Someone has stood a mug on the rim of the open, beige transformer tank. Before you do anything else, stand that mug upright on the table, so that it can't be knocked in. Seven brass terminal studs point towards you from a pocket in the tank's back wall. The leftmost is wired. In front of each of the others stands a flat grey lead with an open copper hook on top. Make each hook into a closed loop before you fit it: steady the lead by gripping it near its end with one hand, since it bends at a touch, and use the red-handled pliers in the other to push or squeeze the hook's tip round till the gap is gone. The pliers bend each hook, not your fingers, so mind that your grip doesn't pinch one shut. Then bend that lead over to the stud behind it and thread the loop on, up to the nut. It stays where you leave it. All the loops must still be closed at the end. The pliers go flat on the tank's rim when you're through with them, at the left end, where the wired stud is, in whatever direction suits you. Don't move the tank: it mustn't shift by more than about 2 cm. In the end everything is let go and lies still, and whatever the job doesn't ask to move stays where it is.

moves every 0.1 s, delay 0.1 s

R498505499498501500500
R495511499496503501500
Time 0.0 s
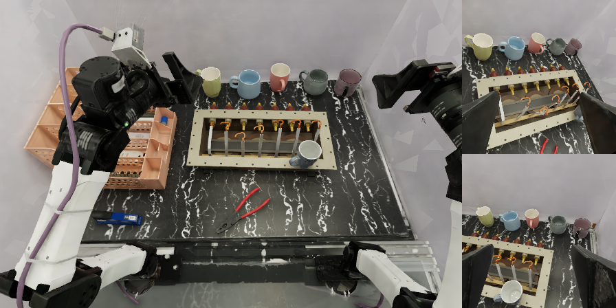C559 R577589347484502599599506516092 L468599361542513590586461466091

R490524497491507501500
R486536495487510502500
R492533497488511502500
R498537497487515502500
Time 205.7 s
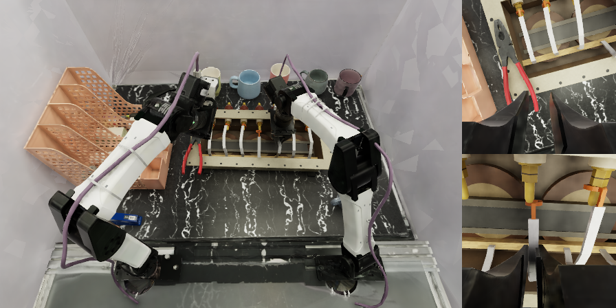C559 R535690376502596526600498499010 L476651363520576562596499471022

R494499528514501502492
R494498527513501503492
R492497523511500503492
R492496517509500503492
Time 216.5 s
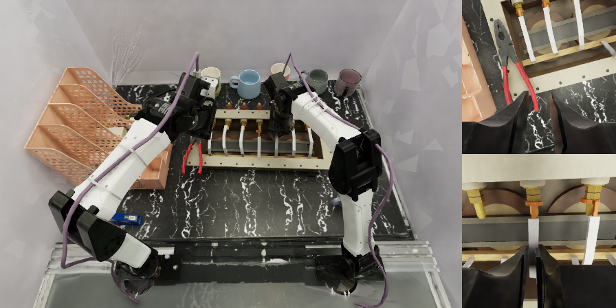C559 R533687381501594535599503489010 L476651363520576562596499471022

R499509509503499498492
R499510510503498498492
R499510510503498498492
R499509510504499498492
R499510510503499498492
R499510510503498498492
R500509510503499498492
R499509510503499499492
R499509510503499499492
R499509510503499499492
R499508509503499499492
R499506509503499499492
R500503507503499499492
R500500506
R500498506503500500492
R500497505
R500497505503500500514
R500497505503500500514
R499497505503500500513
R498499498
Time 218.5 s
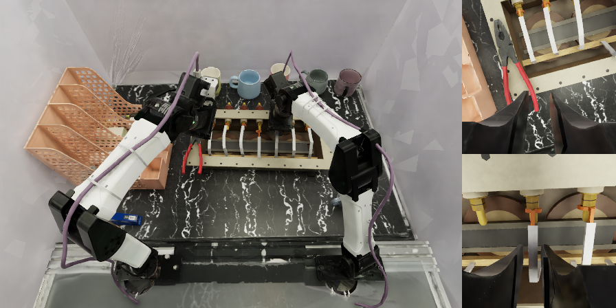C559 R534687385503592540599502488022 L476651363520576562596499471022

R496501491496498501500
R496501490496498501500
R496501490496498501500
R496496488495498501500
R497491487495499501500
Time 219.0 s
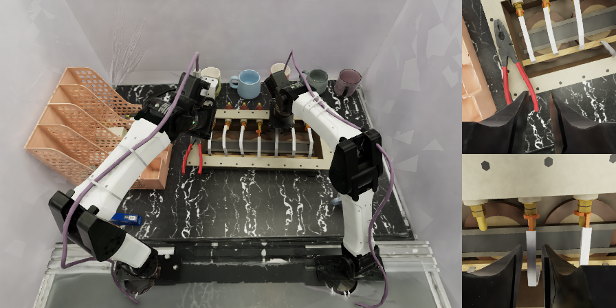C559 R534687384503592538599502488022 L476651363520576562596499471022

R498481484498499501500
R497471482501499501500
R495470476510498501500
R495472470517498501500
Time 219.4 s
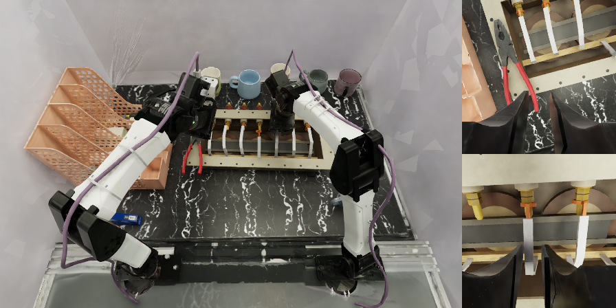C559 R534682378502592539599502490022 L476651363520576562596499471022

R495480467523498500500
R493483476529499500500
R490485485533499501500
R490486487535500501500
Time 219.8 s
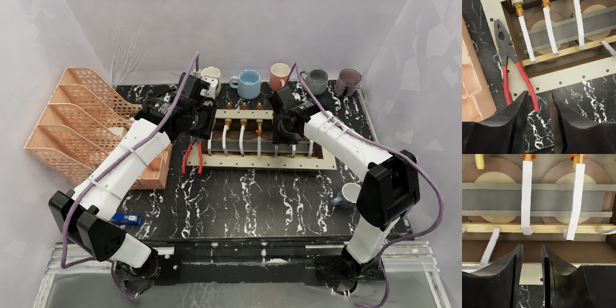C559 R534679365502584554600500496022 L476651363520576562596499471022

R489484486536501502500
R489481485537501503500
R488480485537502503500
R488479485536502503500
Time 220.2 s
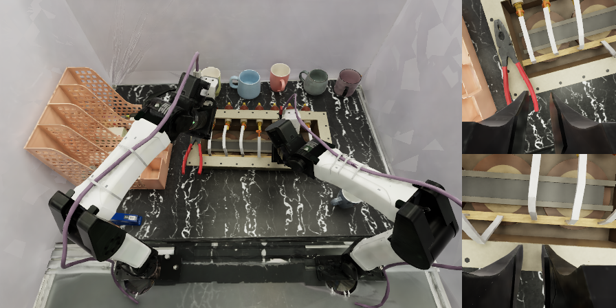C559 R532679354499565576600500501022 L476651363520576562596499471022

R480481493536503503500
R473483499536503503500
R469485507533503503500
R470487511529504503500
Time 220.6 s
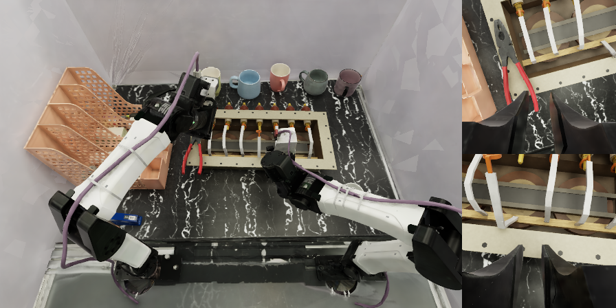C559 R523678350496537593600498505022 L476651363520576562596499471022

R475488513525504503500
R483489511519504504500
R489491510515503504500
R493494511512503504500
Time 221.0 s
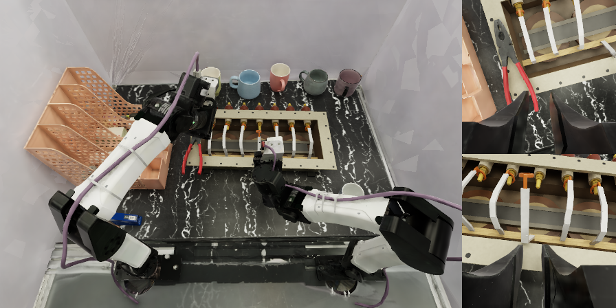C559 R518677353497522597600498504022 L476651363520576562596499471022

R494499511510502502500
R495504509508501501500
R497504508506501501500
R499503508505501501506
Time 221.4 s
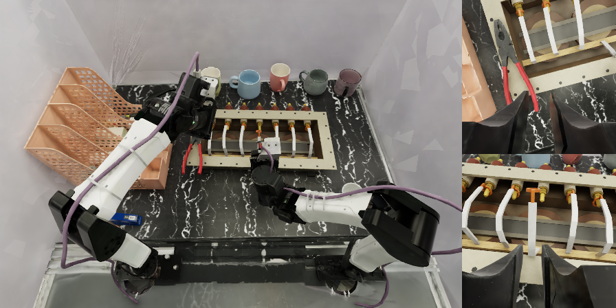C559 R516676356496514599600498504023 L476651363520576562596499471022

R499504508505501501506
R501506508504501501505
R502507507
R503506505
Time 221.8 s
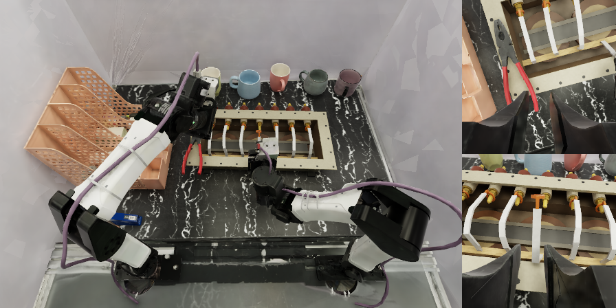C559 R515676358497511599600499503028 L476651363520576562596499471022

R502505503
R502507502
R502508501
R502508501
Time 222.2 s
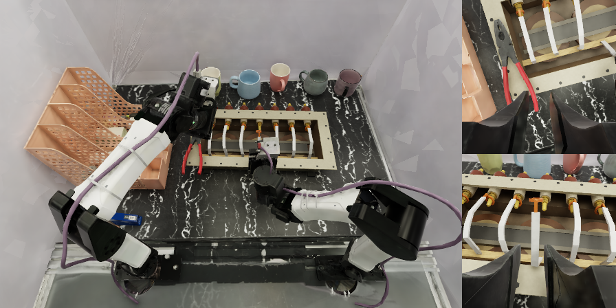C559 R515675358497510599600500503028 L476651363520576562596499471022

R502508501
R501505501
hold
hold
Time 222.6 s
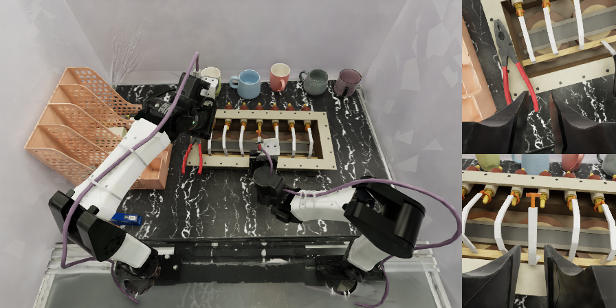C559 R516678359498510599600499503028 L476651363520576562596499471022

hold
hold
hold
R500498503499500500500
R500495507498501501500
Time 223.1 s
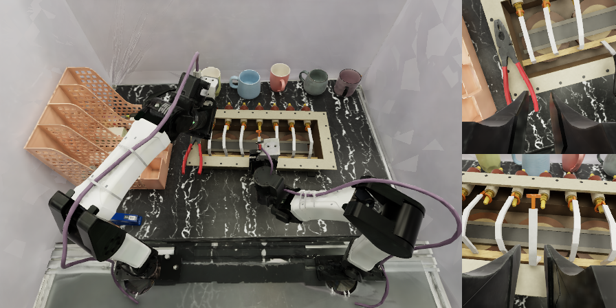C559 R516677359497510599600500503028 L476651363520576562596499471022

R500494513
R498493517
R494490515500500503500
R493492514500500503500
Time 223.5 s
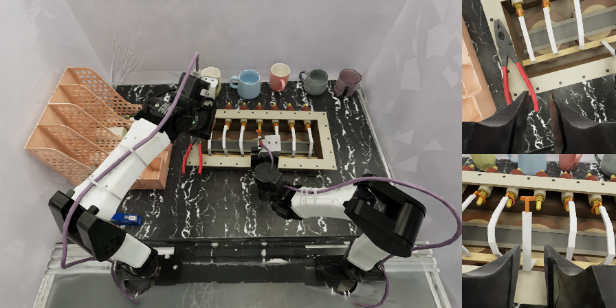C559 R517677363499512599600499501028 L476651363520576562596499471022

R493495512
R493495512
R493493511
R493493509500500503500
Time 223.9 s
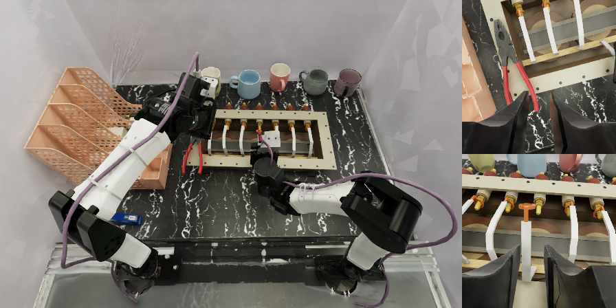C559 R517678365499512599600498501028 L476651363520576562596499471022

R493492508500500503500
R494492507
R494493505
R494493504500500503473
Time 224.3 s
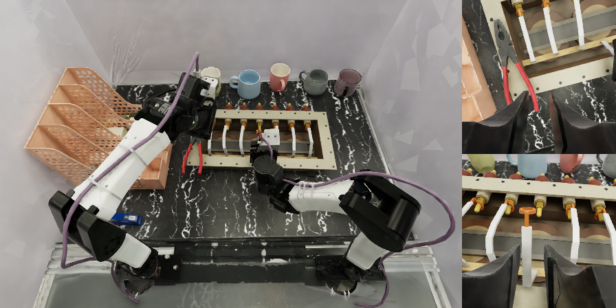C559 R517678366499512599600498502028 L476651363520576562596499471022

R494493504500500503473
R494493504501500503482
R496493503501500502491
R496494502501500502491
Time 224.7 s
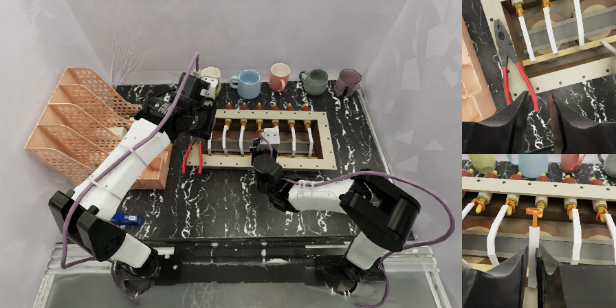C559 R516678366499513599600499501010 L476651363520576562596499471022

R497494501501500502491
R497496501
R498497501
R498499501
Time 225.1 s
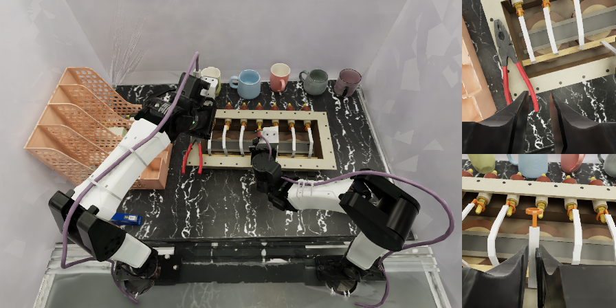C559 R516678367499513599600499501010 L476651363520576562596499471022

R498500501
R498500500
hold
hold
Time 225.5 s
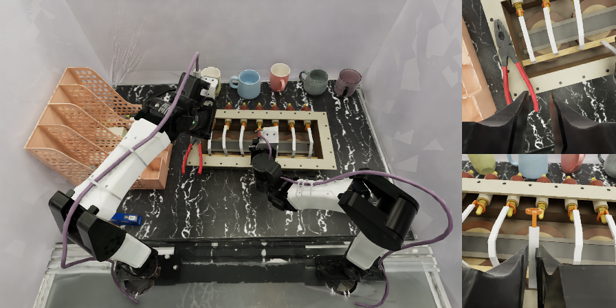C559 R516678367499513599600500501010 L476651363520576562596499471022

hold
hold
R499503500499499501491
R499505500496500501491
R500510500490500500491
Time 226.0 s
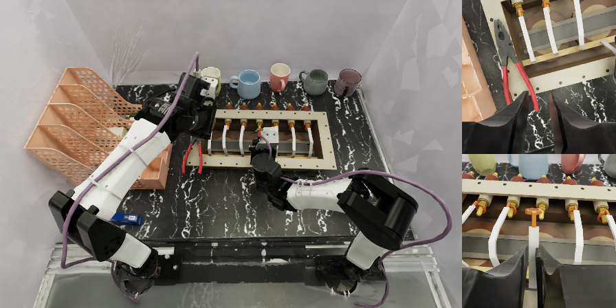C559 R516678367499513599600501501010 L476651363520576562596499471022

R501515500485501499491
R502519500479500499491
R504522498475499499491
R504524496472498499491
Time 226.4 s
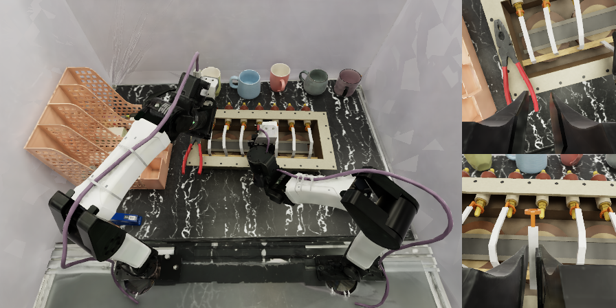C559 R516678370502526597600502498010 L476651363520576562596499471022

R504527494471498499491
R505528491470498499491
R505529489469498498491
R505530488469498498491
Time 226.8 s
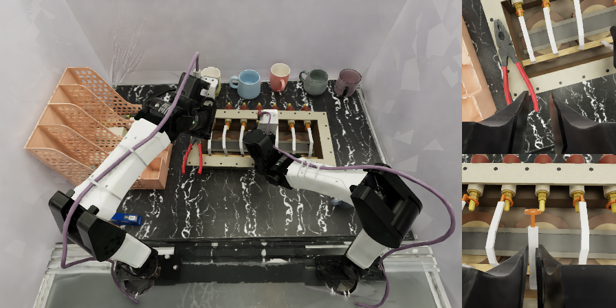C559 R516680372501544590600504497010 L476651363520576562596499471022

R505530487469498497491
R505531484468498497492
R505531482468498497492
R506531480467498497492
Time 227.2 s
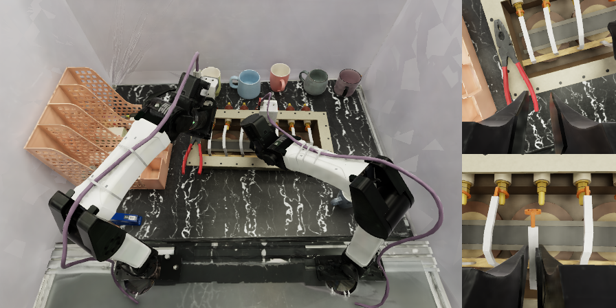C559 R516682374501562579600505495010 L476651363520576562596499471022

R506531478467498497492
R506531475466497497492
R507530473465497497492
R508529471465497497492
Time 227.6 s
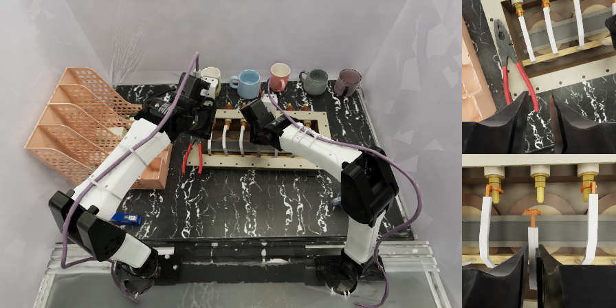C559 R516684377500577564599506492010 L476651363520576562596499471022

R508528469464496496492
R508525469467496496492
R508522469470496496492
R507518472476496496492
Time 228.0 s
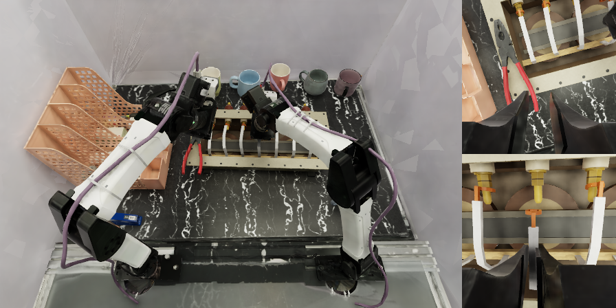C559 R517687378499589546599506490010 L476651363520576562596499471022

R507515475480496496492
R508513479484496496492
R508511482486496496492
R508509486488496495492
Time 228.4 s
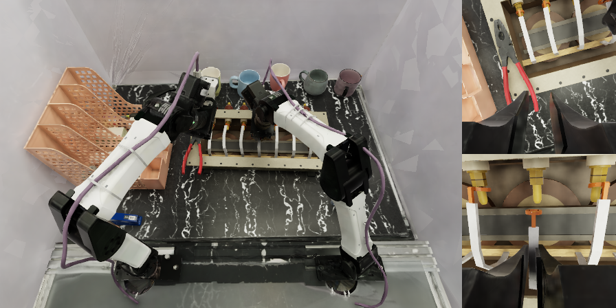C559 R517688378498592540599506490010 L476651363520576562596499471022

R507508488489496495492
R507507489491495495492
R507505490492495496492
R506504493493495496492
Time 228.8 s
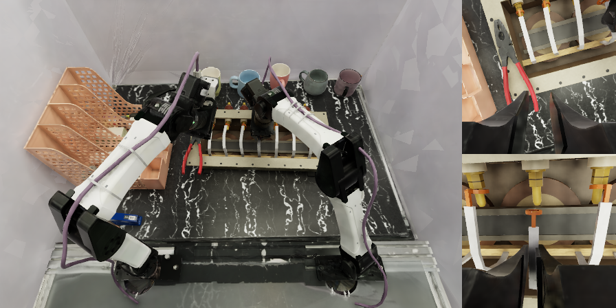C559 R517688379499593536599505489010 L476651363520576562596499471022

R506503493493495496492
R506503494494495496492
R506502493495495497492
R507502492495496497492
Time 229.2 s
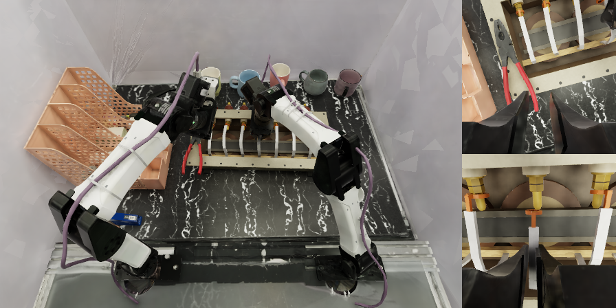C559 R517688380499594535599505490010 L476651363520576562596499471022

R507502491496496497492
R506501491496496497492
R506502491496496497492
R506501491496496497492
R506501491496496497492
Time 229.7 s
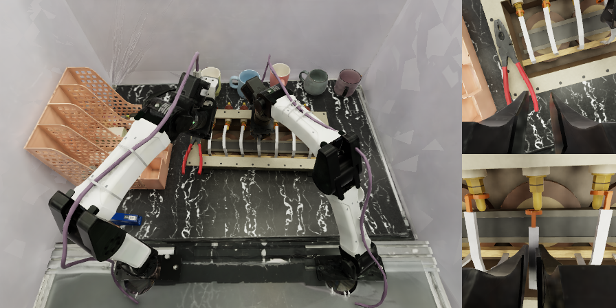C559 R517688380499594535599505490010 L476651363520576562596499471022

R506501492496496497492
R506502492496497497492
R506501493497498497492
R505502494498499497492
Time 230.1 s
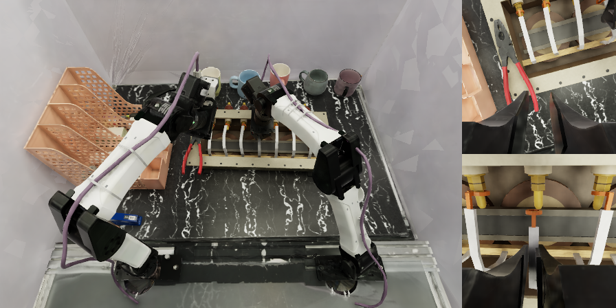C559 R517688379498594533600505494010 L476651363520576562596499471022

R504502495498500498492
R504502496
R503502496
R503501497
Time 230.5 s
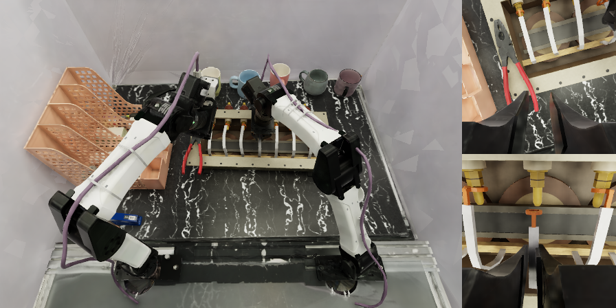C559 R517688378498595532600504494010 L476651363520576562596499471022

R503501499
R502501499
R502501500
R502500500501502499492
R501499502502502499492
R501498503503502499492
R501497505505503499492
R501496506506503498492
R501495507506504498492
R502494508507504498492
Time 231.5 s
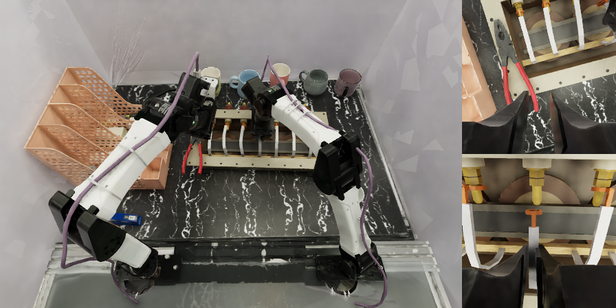C559 R517688378498595532600504495010 L476651363520576562596499471022

R502494508506504499492
R502494508506504499492
R502495507505504499492
R502495507505504499492
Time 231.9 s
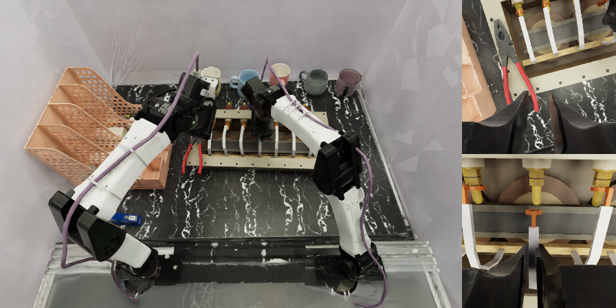C559 R517688378499594533600503495010 L476651363520576562596499471022

R502495507506504499492
R502495507505504499492
R501495506504503500492
R501495505503502501492
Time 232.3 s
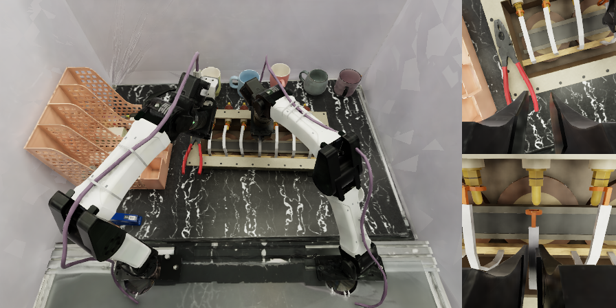C559 R517688378501594535600501494010 L476651363520576562596499471022

R501496505503502501492
R501496505502502501492
R501496504
R501496504
